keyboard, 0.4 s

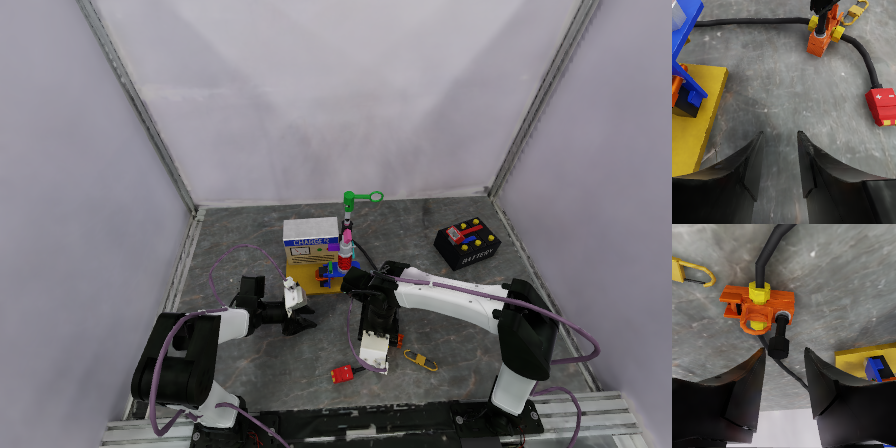R 101 800 351, -1 100 -5, -98 0 19, 40. L -78 833 379, 93 32 18, 19 -2 -98, 36. Camera 893, -1 76 66, 100 2 0

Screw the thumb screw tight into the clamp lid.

R> a1 r1 w1 i1 q1 l1 x40 L> x1
